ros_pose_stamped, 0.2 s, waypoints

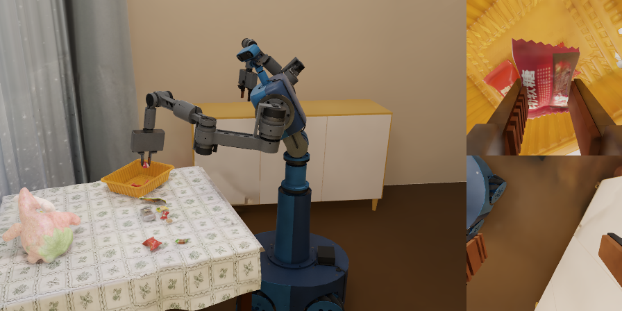R 305 -487 246, 11 1 -99, 60 -80 6, 68. L 657 262 110, 17 -5 -98, -80 -60 -11, 22. Base. Head 35 42. Camera 14 2032 818, 13 -93 -34, -99 -14 0
right_pose: {position: {x: 0.3055, y: -0.4866, z: 0.2459}, orientation: {x: 0.946, y: 0.318, z: 0.054, w: 0.012}}
right_gripper: {position: 0.0680}
left_pose: {position: {x: 0.6574, y: 0.2621, z: 0.1104}, orientation: {x: -0.889, y: 0.449, z: -0.089, w: 0.016}}
left_gripper: {position: 0.0222}
base: {forward: 0.0000, left: 0.0000, turn_left: 0.000}
head: {pan: 0.616, tilt: 0.741}

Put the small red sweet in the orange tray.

right_pose: {position: {x: 0.3053, y: -0.4866, z: 0.2458}, orientation: {x: 0.947, y: 0.318, z: 0.054, w: 0.012}}
left_pose: {position: {x: 0.6914, y: 0.2366, z: 0.0804}, orientation: {x: -0.855, y: 0.499, z: -0.135, w: 0.033}}
left_gripper: {position: 0.0154}
head: {pan: 0.613, tilt: 0.742}
